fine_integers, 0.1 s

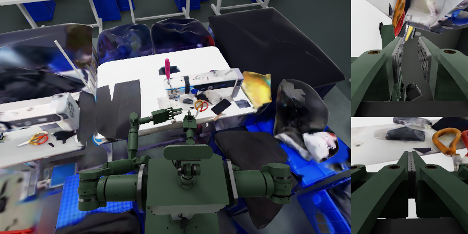R 619 -81 15, 93 -6 -37, -7 -100 0, 0. L 599 -11 66, 34 -93 -10, 28 0 96, 20. Camera -188 42 1182, 55 -1 -83, -3 -100 -1
61936,-8122,1507,25669,-915,17446,0,59866,-1087,6641,15953,5071,630,1953

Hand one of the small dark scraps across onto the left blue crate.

61946,-8287,1373,26401,1155,17930,40,59877,-1073,6659,15964,5059,619,1925
